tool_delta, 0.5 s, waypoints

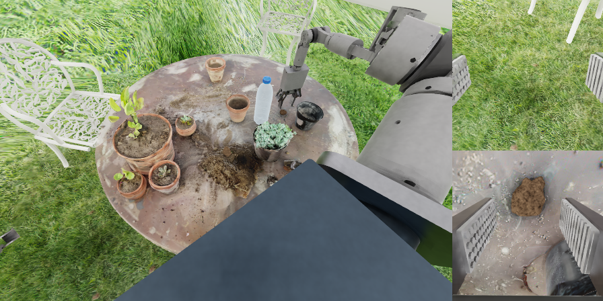R 296 715 773, 1 100 1, 96 -1 29, 49. L -719 736 161, -45 68 58, 80 1 60, 81. Base. Head -36 54. Camera 777, 1 82 57, 100 -1 0

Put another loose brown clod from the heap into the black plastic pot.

R497502546501499505501 B500500500 E500500
